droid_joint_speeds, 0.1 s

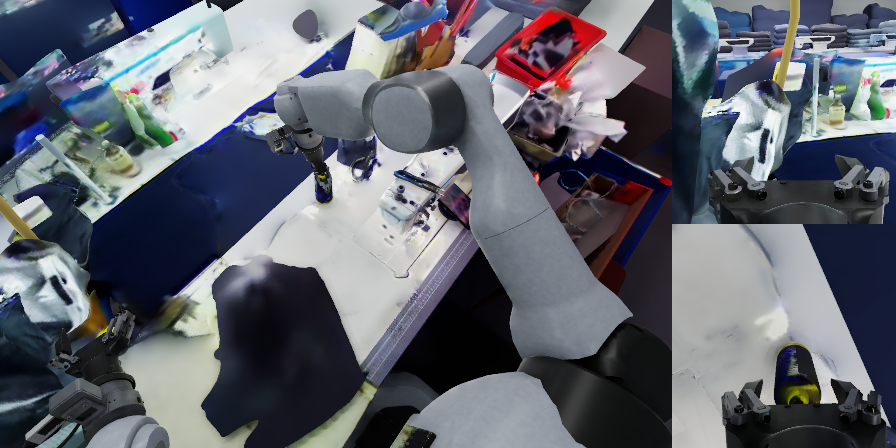R joints -129 -73 37 53 78 -21 -63, 593 -382 85, -6 -12 -99, 91 -42 0, 78. L joints 39 -47 -4 -111 -59 33 -32, 654 204 224, 94 -15 -30, -15 -99 0, 90. Camera 204 14 852, 31 -36 -88, -76 -65 0

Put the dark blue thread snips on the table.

[0.00, 0.00, 0.00, 0.00, 0.00, 0.00, 0.00, 0.11, 0.00, 0.00, 0.00, 0.00, 0.00, 0.00, 0.00, 0.00]
